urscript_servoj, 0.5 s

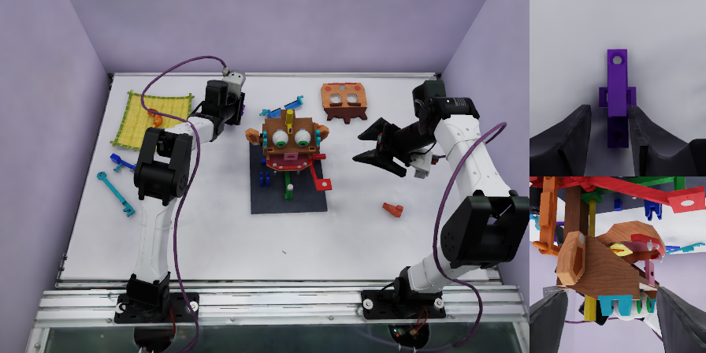R joints -2 91 84 -72 -28 109, 333 -204 202, 17 47 -87, -95 32 -2, 60. L joints -16 134 94 9 5 3, 595 124 30, 79 -31 -52, -37 -93 0, 27. Camera -164 54 954, 49 -2 -87, -2 -100 1
servoj([-0.0363, 1.5873, 1.4692, -1.2521, -0.4943, 1.9036]) # right
rq_move(67) # right
servoj([-0.2761, 2.3438, 1.6486, 0.1597, 0.0888, 0.0502]) # left
rq_move(169) # left

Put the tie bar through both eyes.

rq_move(65) # right
servoj([-0.2807, 2.3476, 1.6913, 0.1507, 0.0858, 0.0459]) # left
rq_move(171) # left
